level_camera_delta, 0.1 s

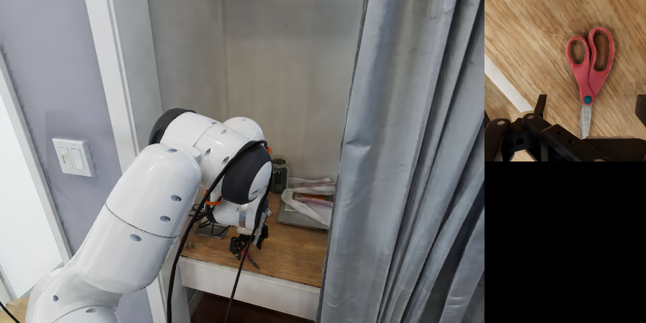R 10 750 801, -5 100 8, 82 0 57, 88. Camera 771, -1 43 90, 100 2 0

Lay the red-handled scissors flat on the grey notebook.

R499507501500502500500
